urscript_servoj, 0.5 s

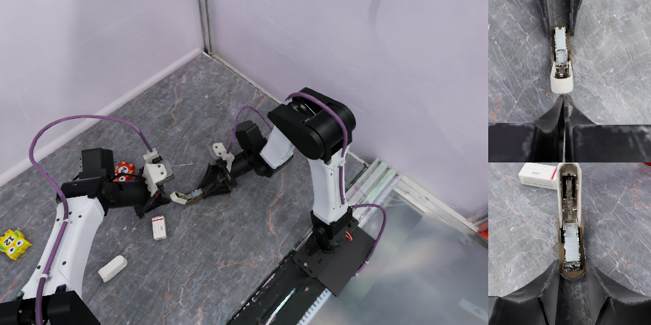R joints -6 112 31 41 -73 -39, 326 -177 20, 32 93 -18, 95 -32 1, 27. L joints -36 134 112 -48 48 63, 351 -84 74, -26 -74 -62, -95 32 1, 0. Camera -1 8 805, 34 -36 -87, -72 -70 1
servoj([-0.1005, 1.9520, 0.5422, 0.7219, -1.2683, -0.6823]) # right
rq_move(173) # right
servoj([-0.6307, 2.3353, 1.9624, -0.8389, 0.8412, 1.1002]) # left
rq_move(255) # left

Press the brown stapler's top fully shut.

servoj([-0.1005, 1.9519, 0.5431, 0.7176, -1.2698, -0.6862]) # right
rq_move(220) # right
servoj([-0.7242, 2.3923, 2.0634, -0.7781, 0.8047, 0.9748]) # left
